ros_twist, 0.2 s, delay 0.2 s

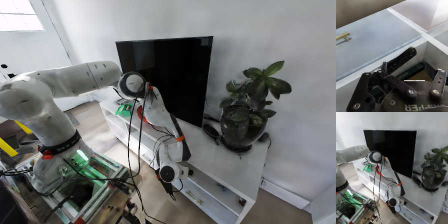R 350 -347 -169, 59 17 -79, 37 82 45, 87. Camera -97 -588 633, 72 44 -54, 48 -88 -8

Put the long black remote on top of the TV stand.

twist: {linear: {x: 0.009, y: 0.009, z: -0.047}, angular: {x: 0.45, y: 0.25, z: -0.84}}
gripper: {position: 0.087}
